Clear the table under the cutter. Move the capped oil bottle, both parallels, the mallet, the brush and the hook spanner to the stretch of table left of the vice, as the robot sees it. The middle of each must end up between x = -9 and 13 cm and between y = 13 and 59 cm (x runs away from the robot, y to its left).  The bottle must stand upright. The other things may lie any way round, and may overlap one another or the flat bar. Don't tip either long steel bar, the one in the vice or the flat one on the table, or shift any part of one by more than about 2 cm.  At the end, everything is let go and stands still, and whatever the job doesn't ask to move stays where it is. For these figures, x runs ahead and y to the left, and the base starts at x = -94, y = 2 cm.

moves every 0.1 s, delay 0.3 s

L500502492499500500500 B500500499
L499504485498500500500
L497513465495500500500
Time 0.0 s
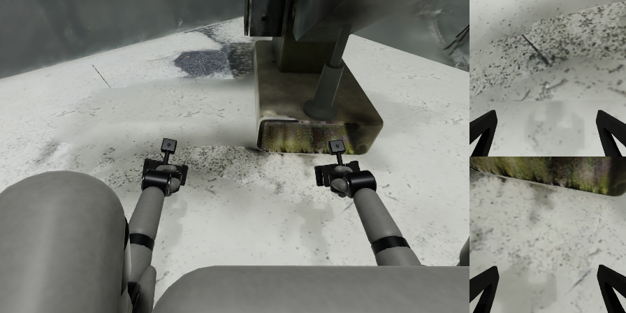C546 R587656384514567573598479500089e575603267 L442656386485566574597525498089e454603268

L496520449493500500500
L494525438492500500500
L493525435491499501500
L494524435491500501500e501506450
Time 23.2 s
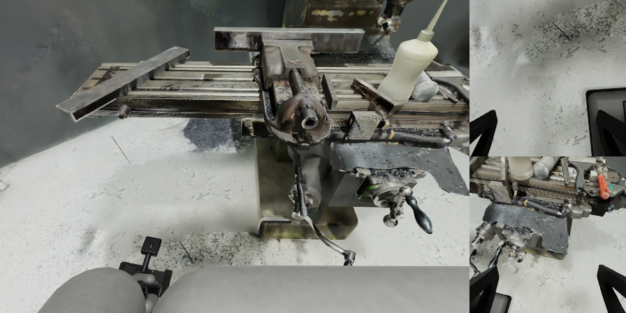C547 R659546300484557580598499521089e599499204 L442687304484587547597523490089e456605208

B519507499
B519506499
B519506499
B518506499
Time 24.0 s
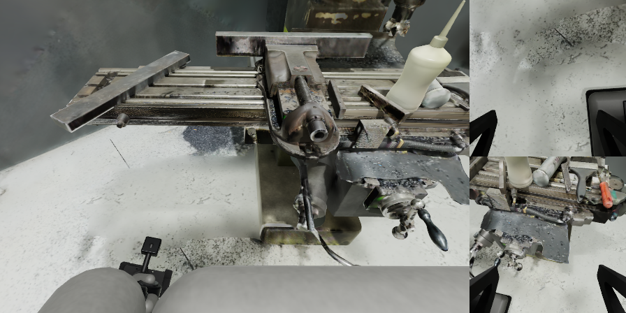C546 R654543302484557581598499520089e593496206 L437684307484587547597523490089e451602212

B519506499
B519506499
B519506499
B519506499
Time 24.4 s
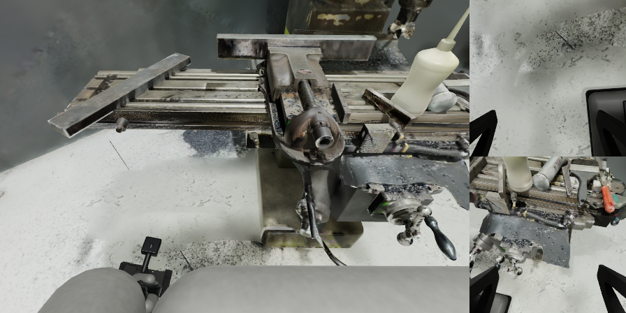C545 R657544302483557580598499522089e598497205 L440685304484587547597523491089e456603208

B518507499
B518507499
B518507499
B518506498
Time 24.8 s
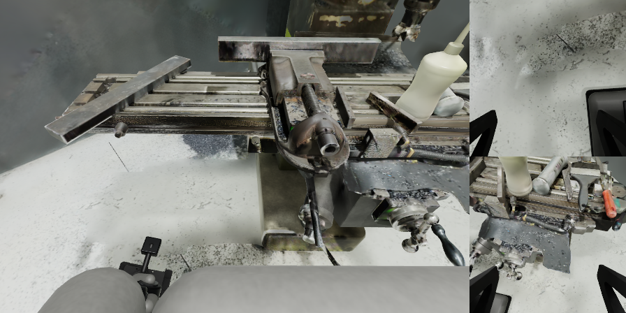C546 R655538304483557580598499521089e595491207 L438679307484587547597523491089e453597211

B519506498
B519506499
B519506499
B519506499
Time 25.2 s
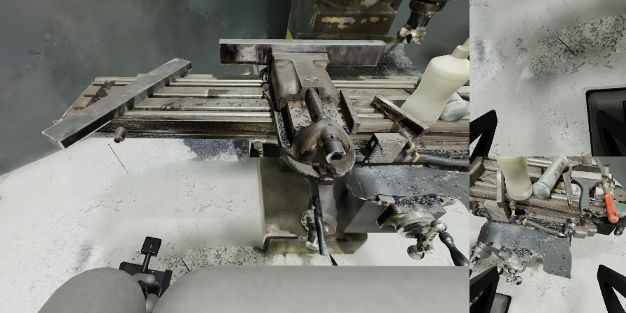C546 R657539305483557580598499521089e598493208 L440680308484587547597523490089e455599213

B518506499
B518507499
B518507499
B518507499
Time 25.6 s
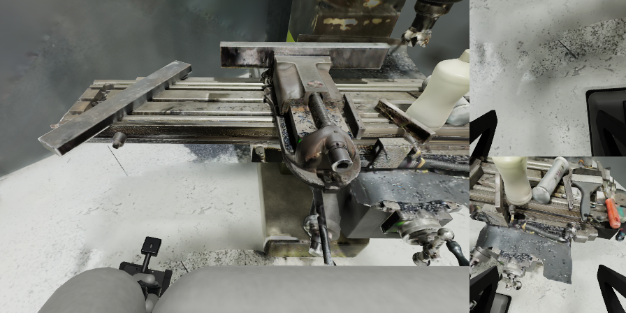C546 R655537301484557581598499520089e594490205 L438678307484587547597523490089e452596211

B518506499
B519506499
B519506499
B519506498
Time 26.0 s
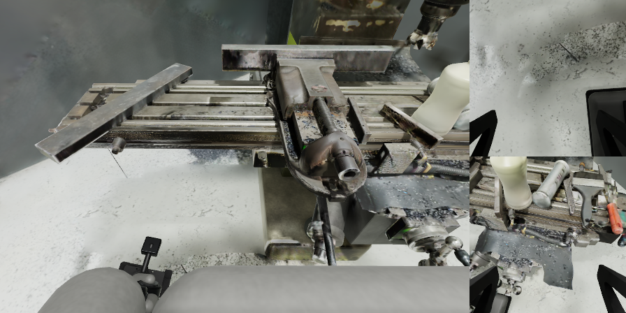C546 R649545301484557580598499521089e589498205 L432686305484587547597523490089e447604209

B519507499
B518507499
B518507499
B518506499
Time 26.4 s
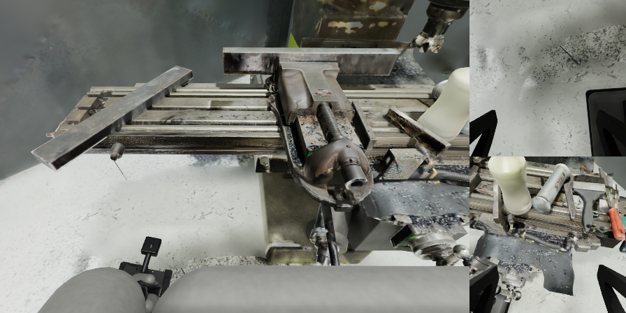C546 R651542302484557580598499521089e591495206 L433682306484587547597523490089e448601210

B518506499
B518506499
B519506499
B519507499
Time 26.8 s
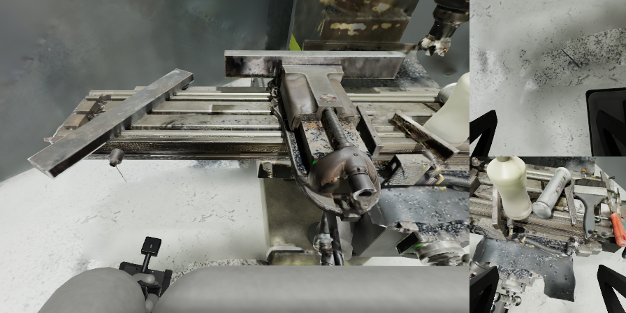C546 R659544300483557580598499521089e600497203 L442685303484587547597523490089e457603208

B519507499
B519507499
B518506498
B518506498
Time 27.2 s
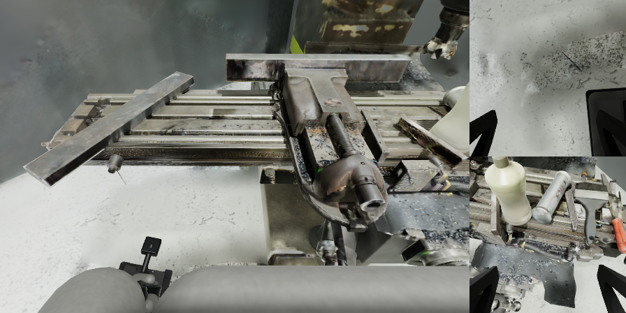C546 R652541304484557580598499521089e592494207 L435682308484587547597523490089e450600212

B518506499
B518506499
B519507499
B519507499
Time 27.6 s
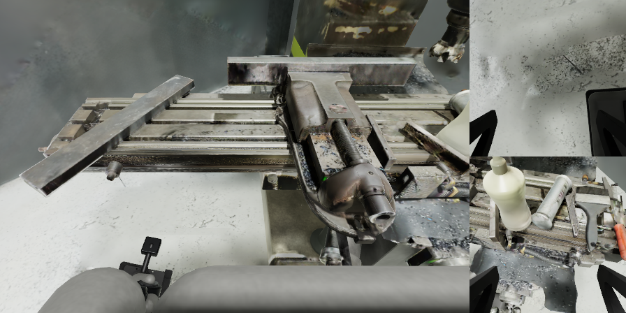C547 R651543302483557580598499521089e592496205 L434684304484587547597523491089e449602208

B519507499
B518507499
B518506499
B518506499
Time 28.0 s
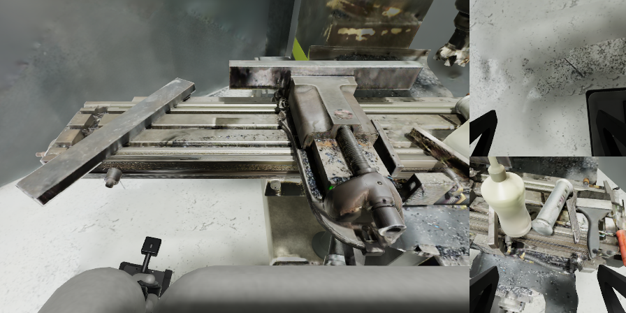C546 R656542304484557580598499521089e596495208 L439682308484587547597523490089e453601212

B518506499
B514505499
B509504499
B505502499
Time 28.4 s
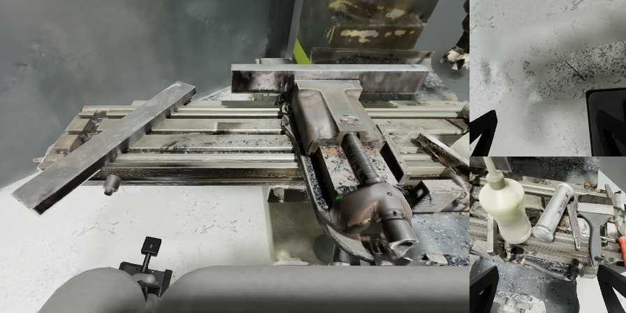C546 R655544298484557581598499520089e594497202 L438685304485587547597523489089e452603208

hold
hold
hold
hold
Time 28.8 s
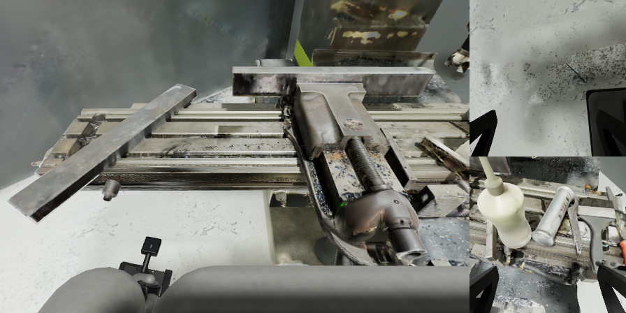C547 R657542299483557580598499521089e597495202 L440683302484587547597523491089e455601206

R493504502503502501500
R487510504506503502500
R473521508511505503500
R466525512516508502500
R457531514519509503500
R456531514521510503500
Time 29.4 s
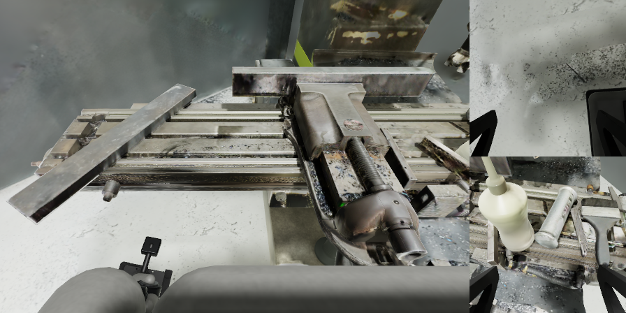C547 R653547300485553583598500518089e597497200 L440683301484587547597523491089e455601206

R463524513518508502500
R468519513514505501500
R479508512510503499500
R483507508506501500500
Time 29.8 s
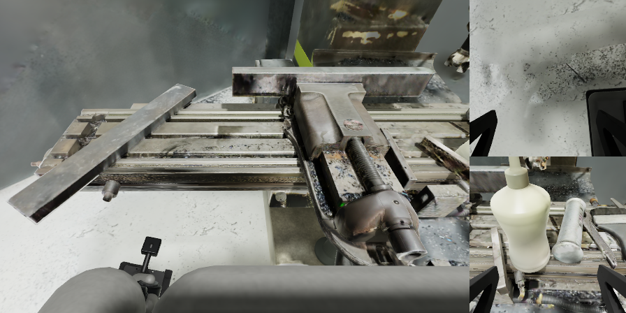C547 R638561304496530595600501504089e595502196 L440683301484587547597523491089e455601206

R491501505503500499500
R496498503
R499497501
R499497501
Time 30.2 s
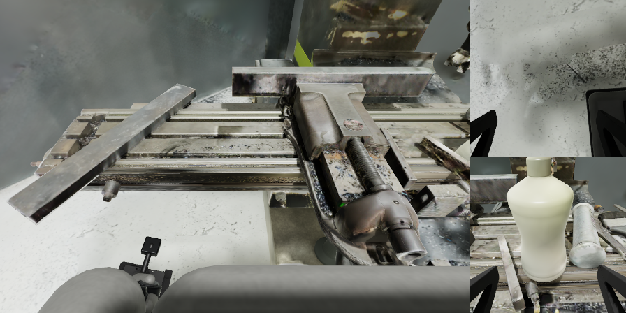C547 R631566307501518598600501499089e599505199 L440683301484587547597523491089e455601206

R499498501
R499498501
R499498501
R499498501
R499498500
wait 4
R499500508
R498502516
R498504532
R500507542
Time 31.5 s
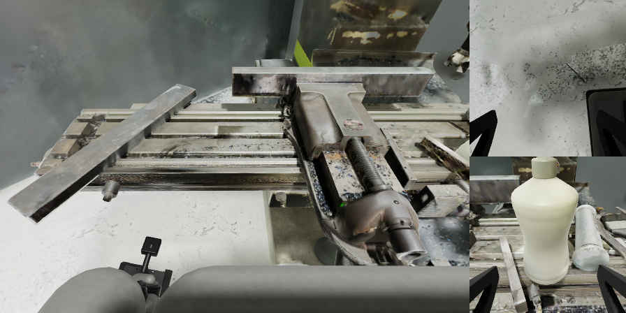C547 R630566308501518598600500499089e600505200 L440683301484587547597523491089e455601206

R501507542
R499505539
R502505528
R502505521
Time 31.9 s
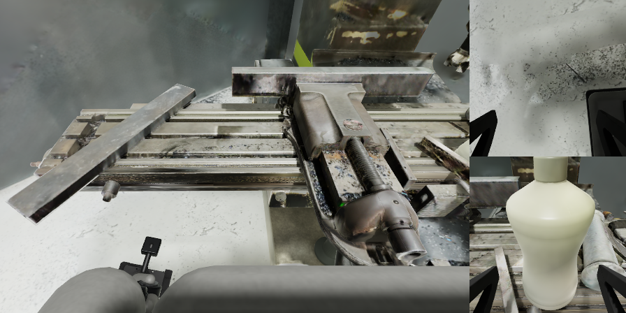C547 R628568320500517599600500500089e607506210 L440683301484587547597523491089e455601206

R502503515
R502502512
R502500507
R502500503
